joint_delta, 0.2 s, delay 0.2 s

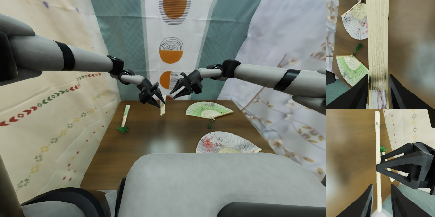R joints -60 55 -56 -107 8 -49 -55, 403 7 275, -22 76 -61, 26 64 72, 24. L joints -93 46 -96 -82 0 -68 -29, 385 64 234, -26 -64 -72, -22 77 -60, 28. Torso joints 552. Base. Camera 63 58 533, 70 0 -72, -1 -100 0

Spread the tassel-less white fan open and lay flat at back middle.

R506484503514494499498501 L497500499499501501499472 B500500500
